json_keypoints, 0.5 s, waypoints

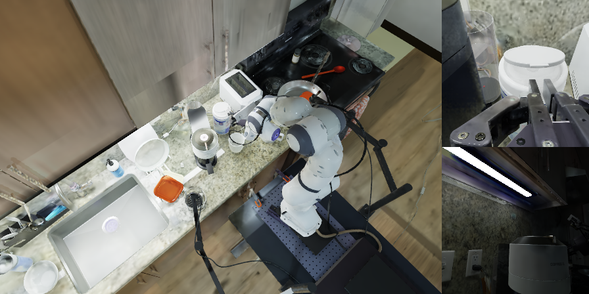R 590 -52 235, 90 7 -44, 8 -100 -1, 12. Camera -83 552 1556, 37 -29 -89, -63 -77 -1
{"arm": {"points": [482.8, -60.5, 287.7, 589.1, -35.7, 235.4, 591.6, -67.3, 235.2]}}

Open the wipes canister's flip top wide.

{"arm": {"points": [503.5, -60.2, 286.2, 608.0, -39.6, 229.8, 610.0, -63.2, 229.7]}}
